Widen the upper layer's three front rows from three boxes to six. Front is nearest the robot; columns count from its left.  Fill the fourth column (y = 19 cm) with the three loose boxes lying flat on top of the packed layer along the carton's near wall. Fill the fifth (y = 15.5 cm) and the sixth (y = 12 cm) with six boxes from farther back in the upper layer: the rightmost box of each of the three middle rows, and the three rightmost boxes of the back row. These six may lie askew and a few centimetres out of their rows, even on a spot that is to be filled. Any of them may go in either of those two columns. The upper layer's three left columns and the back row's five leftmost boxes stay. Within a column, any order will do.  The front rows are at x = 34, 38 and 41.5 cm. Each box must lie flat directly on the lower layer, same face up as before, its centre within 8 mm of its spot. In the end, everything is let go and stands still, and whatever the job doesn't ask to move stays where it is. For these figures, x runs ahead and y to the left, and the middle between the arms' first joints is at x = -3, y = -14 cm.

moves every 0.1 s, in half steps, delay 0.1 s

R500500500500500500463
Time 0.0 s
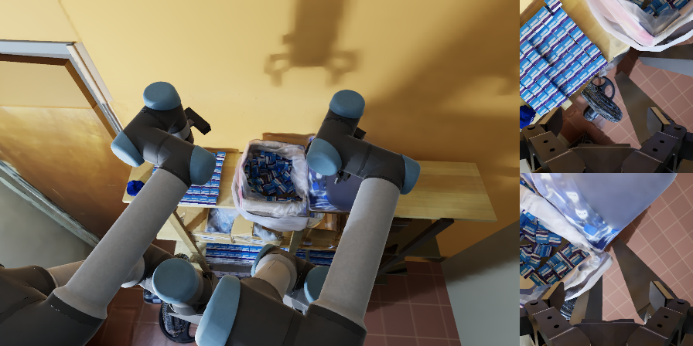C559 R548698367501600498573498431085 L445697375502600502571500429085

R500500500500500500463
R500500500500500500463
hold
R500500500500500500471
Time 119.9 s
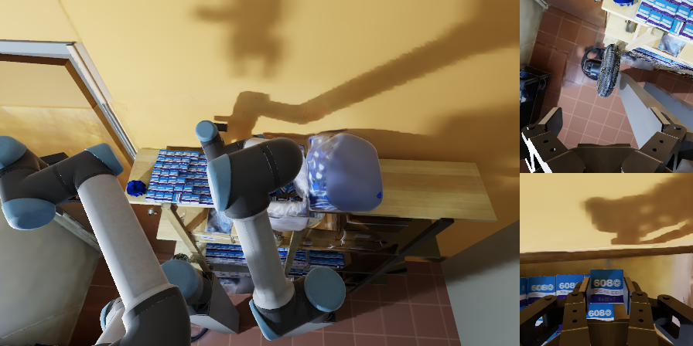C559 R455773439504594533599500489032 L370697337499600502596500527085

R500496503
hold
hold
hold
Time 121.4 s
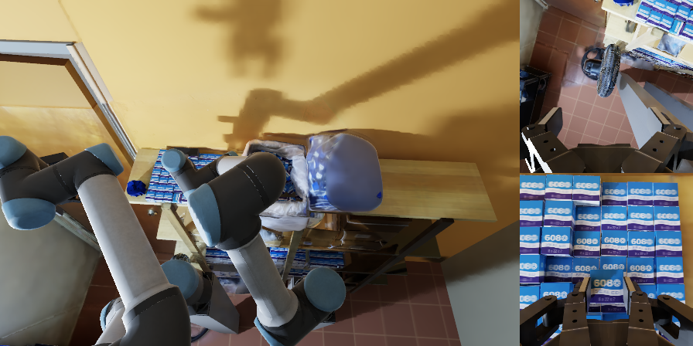C559 R429773407502594534600500494032 L370697337499600502596500527085

R493500486
R497500492
hold
hold
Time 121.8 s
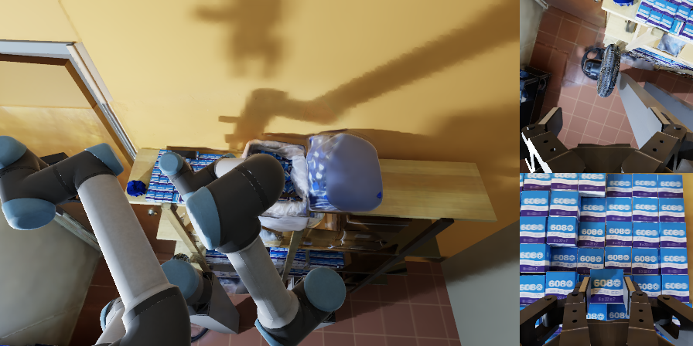C559 R427773405502594534600500495032 L370697337499600502596500527085

hold
R502500504
R502500504
R502500504
R502500504
R502500504
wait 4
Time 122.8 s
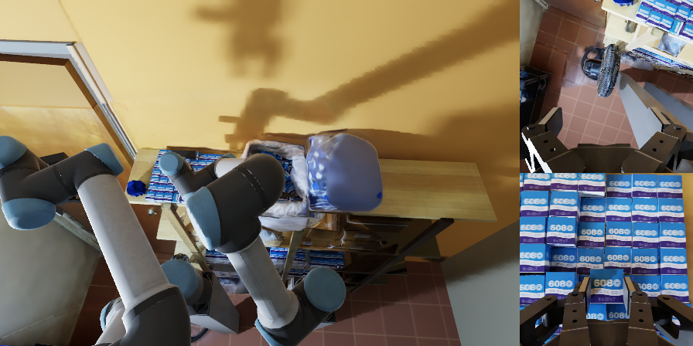C559 R428773405502594534600500495032 L370697337499600502596500527085

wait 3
R497514497497500503490
R494536495494502510490
R491548495494502513490
R494544495494502513490
R497534495495500509490
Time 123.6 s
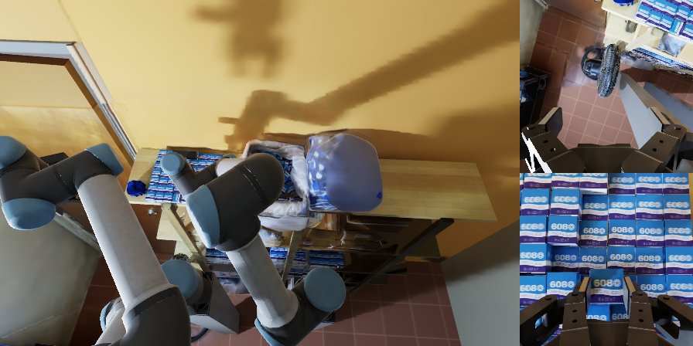C559 R427775405499594533600503495032 L370697337499600502596500527085

R500522494
R501514496
R503510497
R503508497
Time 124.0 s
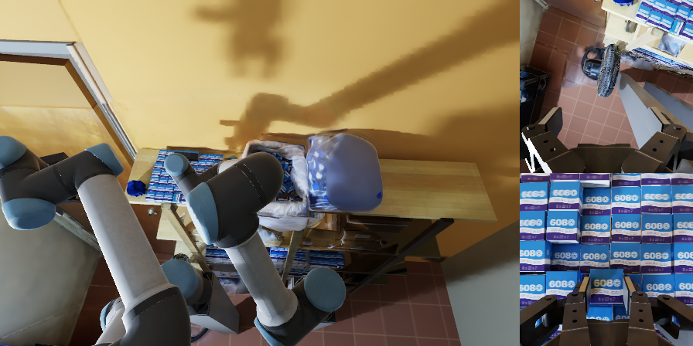C559 R426778405496595531600506495032 L370697337499600502596500527085

R503508497
R503506497
R501504498
hold
